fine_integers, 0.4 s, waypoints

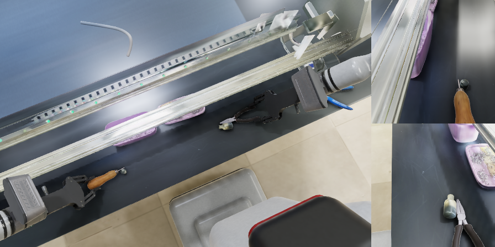R 283 -179 22, 10 63 -77, 99 -16 0, 43. L 280 346 26, 9 -63 -77, -99 -13 -1, 27. Camera 207 90 716, 18 -8 -98, -40 -91 0
28258,-17900,2202,-19791,-16900,-7126,4333,28001,34650,2580,19510,-17151,7142,2679

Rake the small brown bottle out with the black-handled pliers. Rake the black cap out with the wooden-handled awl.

27422,-17622,2098,-19738,-16915,-7086,3012,27448,34544,2649,19635,-17153,7225,1192
